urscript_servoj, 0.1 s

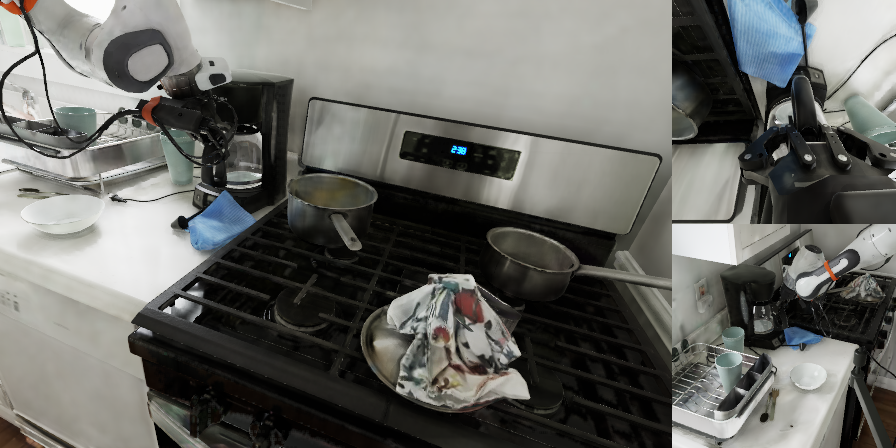R joints 22 19 -18 -112 13 159 -9, 725 59 150, 46 5 -88, -10 99 0, 36. Camera 134 -545 408, 80 38 -46, 47 -87 11
servoj([0.3769, 0.3268, -0.3066, -1.9570, 0.2208, 2.7668, -0.1633])
rq_move(152)

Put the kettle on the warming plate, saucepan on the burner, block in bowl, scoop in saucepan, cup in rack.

servoj([0.3768, 0.3239, -0.3069, -1.9634, 0.2194, 2.7699, -0.1634])
rq_move(96)
